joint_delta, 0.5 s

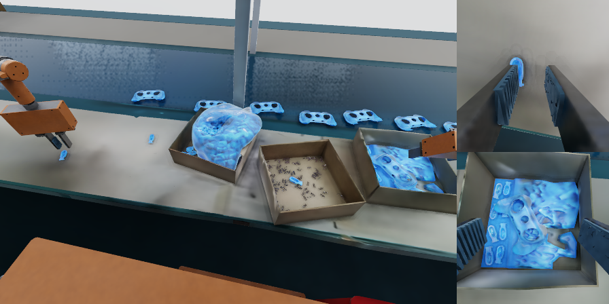R joints 158 -40 -121 -98 60 103 22, 550 -461 156, 54 1 -84, 7 -100 4, 88. L joints -139 -23 146 -86 -76 84 -35, 461 681 52, 0 -1 -100, 34 -94 1, 25. Torso joints 33. Base. Head 11 49. Camera 59 14 605, 65 13 -75, 20 -98 0

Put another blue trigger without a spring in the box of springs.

R500500500500500500500499 L507515497502500497482499 B500500502 E499499
